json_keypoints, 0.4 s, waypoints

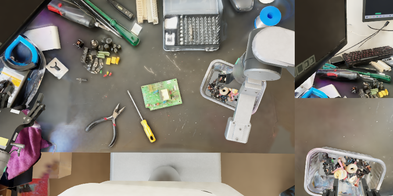R 292 -168 89, -1 0 -100, 22 97 0, 37. L 261 332 155, 93 -24 -27, -25 -97 -1, 70. Camera 152 -4 855, 15 6 -99, 1 -100 -6
{"right": {"points": [292.7, -168.3, 208.7, 285.1, -195.8, 88.7, 297.9, -139.8, 88.8]}, "left": {"points": [149.3, 360.4, 186.9, 249.9, 287.9, 154.2, 272.7, 375.3, 155.5]}}

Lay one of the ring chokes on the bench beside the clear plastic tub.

{"right": {"points": [294.4, -182.2, 210.3, 300.5, -210.0, 90.3, 288.0, -155.3, 90.2]}}
